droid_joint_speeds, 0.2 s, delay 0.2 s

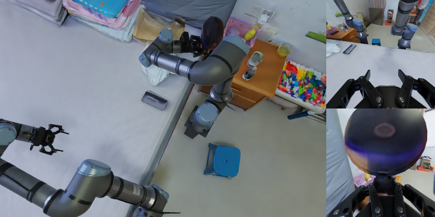R joints -99 -102 -110 -138 44 173, 203 -701 252, -78 -61 -12, -62 79 0, 50. L joints -86 -132 -44 -141 79 170, 562 193 261, -70 -24 -67, -32 95 0, 88. Camera 71 23 1341, 14 -22 -97, -86 -52 0

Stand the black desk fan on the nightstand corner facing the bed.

[-0.53, -0.36, 0.04, 0.34, 0.01, 0.01, 0.89, 0.00, 0.00, 0.00, 0.00, 0.00, 0.00, 0.00]
